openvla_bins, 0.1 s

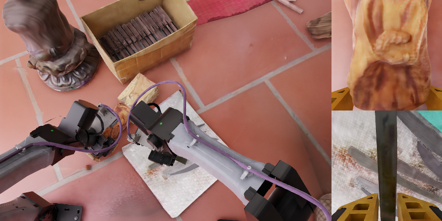R 1 126 723, -2 38 93, 40 -84 35, 15. L -199 81 787, 25 5 97, 77 60 -23, 67. Camera 793, 1 -37 -93

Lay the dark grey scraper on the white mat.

136 129 129 128 125 114 29 123 127 128 128 131 135 73
